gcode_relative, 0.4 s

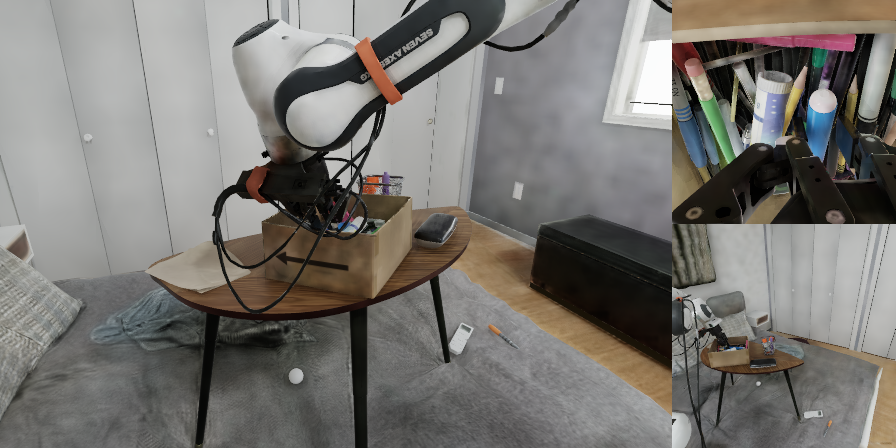R 631 277 69, 19 -38 -90, 84 54 -5, 29. Camera 32 614 304, 82 -49 -31, -52 -85 -3

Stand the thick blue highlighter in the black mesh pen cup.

G91 G1 X0.2 Y-0.4 Z0.3 A0.0 B0.0 C0.0 S26.6
